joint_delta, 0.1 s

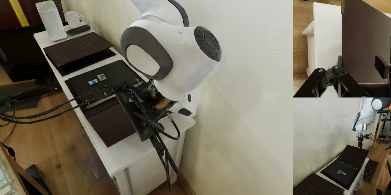R joints -7 51 -38 -104 46 110 -62, 410 -298 112, -16 45 -88, 19 89 42, 59. Camera 182 -589 570, 50 52 -69, 70 -72 -3

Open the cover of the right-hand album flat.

R457549540539525524478499
